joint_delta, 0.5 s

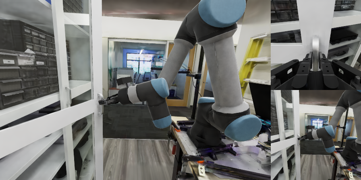R joints -176 -68 136 -227 -112 8, 550 77 -2, 88 -32 -35, -34 -94 0, 13. Camera 383 581 166, 3 -98 -20, -100 -5 5

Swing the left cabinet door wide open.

R529489514505453519488
